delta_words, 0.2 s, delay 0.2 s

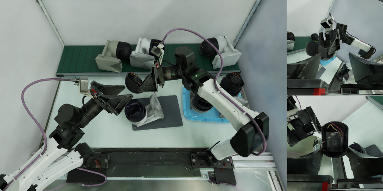R -17 619 414, -98 20 1, 14 62 77, 73. L -83 556 345, 74 -31 60, 39 -52 -76, 86. Camera 951, -2 86 51, 100 2 0

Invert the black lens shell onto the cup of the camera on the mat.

R right 26 up 34 near 51 tipnear 11 cw 3 tipleft 13 close 40 L right 13 down 30 near 15 tipnear 10 cw 6 tipright 15 open 1
